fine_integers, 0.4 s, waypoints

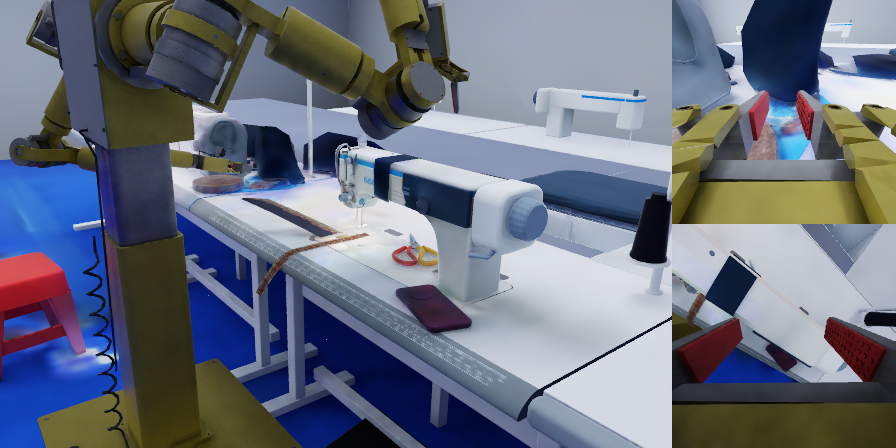R 464 -402 325, 26 -1 -97, 59 -79 16, 83. L 449 411 72, 92 30 -27, 31 -95 0, 32. Camera -337 -1209 476, 55 77 -32, 82 -58 0
46419,-40211,32497,28692,9705,3715,8300,44914,41078,7184,-23392,-3653,-17641,3177

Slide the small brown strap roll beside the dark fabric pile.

46404,-40194,32496,28688,9722,3708,8300,45337,41227,7067,-23370,-3671,-17673,3300
